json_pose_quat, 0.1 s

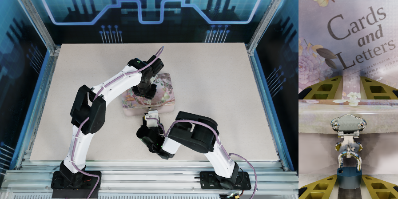R 292 1 16, 93 11 -35, 13 -99 1, 23. L 358 21 98, 13 -5 -99, -31 -95 1, 19. Camera -165 -5 967, 50 1 -86, 1 -100 -1
{"right": {"position": [0.292, 0.001, 0.016], "rotation": [0.031, -0.820, -0.055, -0.569], "gripper": 0.023}, "left": {"position": [0.358, 0.021, 0.098], "rotation": [0.015, 0.985, -0.156, 0.069], "gripper": 0.019}}

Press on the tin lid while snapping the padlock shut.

{"right": {"position": [0.293, 0.000, 0.020], "rotation": [0.033, -0.821, -0.054, -0.567], "gripper": 0.000}, "left": {"position": [0.353, 0.025, 0.085], "rotation": [0.004, 0.986, -0.157, 0.053], "gripper": 0.020}}
